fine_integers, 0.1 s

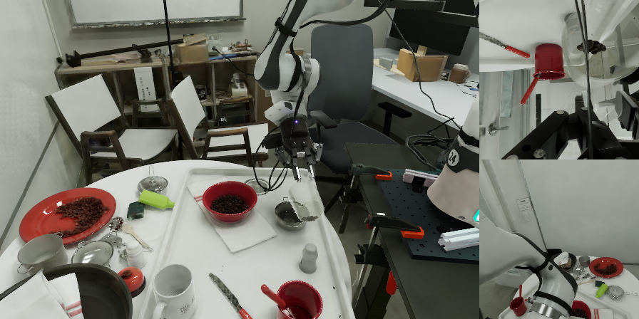R 333 -90 188, -20 83 -52, -98 -21 5, 27. Camera 434 572 638, 9 -85 -52, -99 -10 0
33296,-8998,18840,-17838,14855,10499,2691

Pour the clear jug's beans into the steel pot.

35060,-10876,16910,-16598,13246,11551,11
